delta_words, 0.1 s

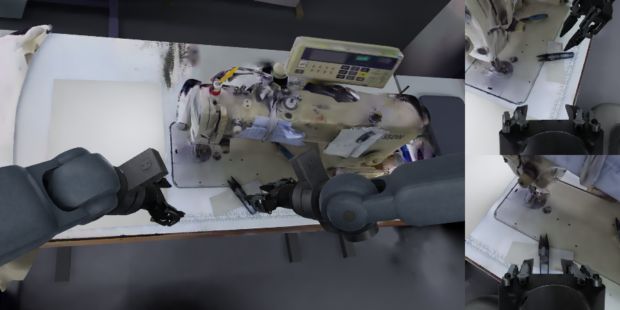R 243 781 291, -27 90 34, 81 2 58, 47. L 64 762 254, 50 83 24, 47 -3 -88, 66. Camera 840, 22 88 43, 97 -24 0

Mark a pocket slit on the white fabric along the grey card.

R left 5 down 8 away 3 tipright 1 close 1 L right 8 down 5 away 3 cw 1 tipleft 2 close 1
